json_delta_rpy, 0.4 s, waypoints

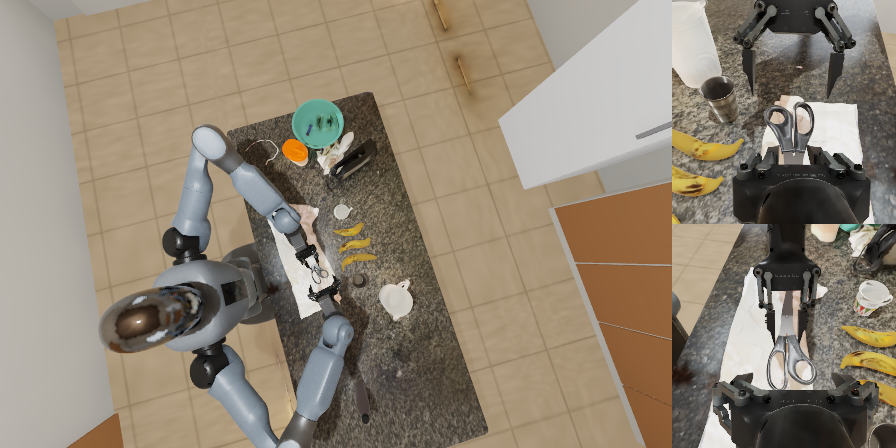R 385 -65 181, -9 54 -83, 99 15 0, 99. L 369 -1 152, 10 -64 -76, -98 -18 3, 37. Camera 476 8 1329, 3 12 -99, 96 -29 0

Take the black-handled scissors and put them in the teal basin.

{"right": {"position": {"x": 0.4, "y": -0.8, "z": -0.3}, "rotation": {"roll": -0.2, "pitch": 0.0, "yaw": -0.1}, "grip": 0.97}, "left": {"position": {"x": 102.6, "y": 47.0, "z": 7.5}, "rotation": {"roll": 0.0, "pitch": -3.4, "yaw": 16.8}, "grip": 0.00}}
